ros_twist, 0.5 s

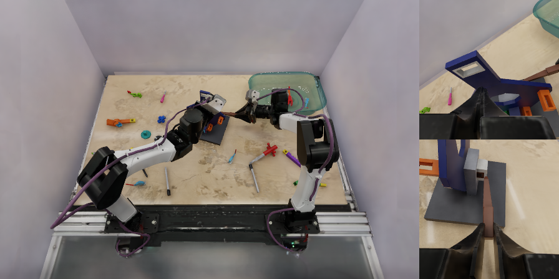R 444 -110 102, 25 94 -24, 97 -24 10, 13. L 402 34 228, 95 -29 -13, -32 -83 -45, 0. Camera -155 12 954, 48 0 -87, 0 -100 0

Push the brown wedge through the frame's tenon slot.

right_twist: {linear: {x: 0.000, y: -0.001, z: 0.001}, angular: {x: 0.00, y: -0.01, z: 0.01}}
right_gripper: {position: 0.000}
left_twist: {linear: {x: 0.000, y: 0.000, z: 0.000}, angular: {x: 0.00, y: 0.00, z: 0.00}}
left_gripper: {position: 0.000}
